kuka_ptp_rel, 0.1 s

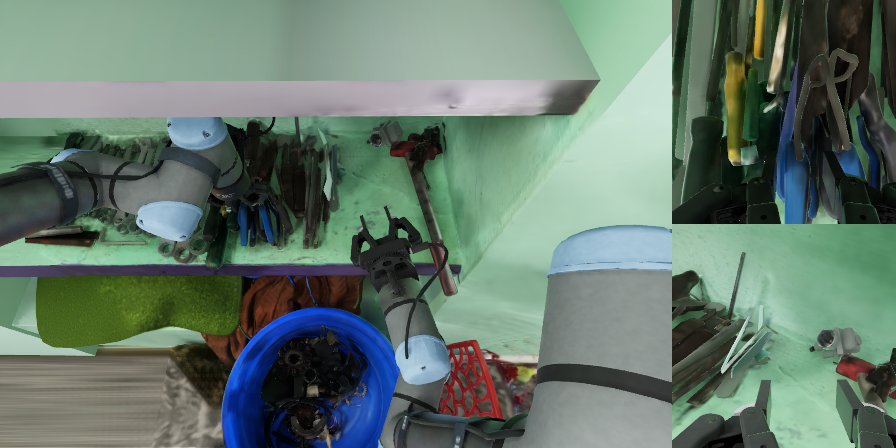R joints -20 -136 -122 56 34 -1, 523 -67 113, 96 20 -21, 26 -91 31, 47. L joints -103 -113 -106 -41 94 -21, 567 220 70, 18 2 -98, 13 -99 0, 33. Camera 148 2 756, 48 1 -87, 4 -100 0

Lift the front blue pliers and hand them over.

R: GRIP(46.4)
L: PTP_REL {A1 0.16, A2 -0.30, A3 0.29, A4 -0.53, A5 -0.29, A6 0.35}
L: GRIP(33.1)
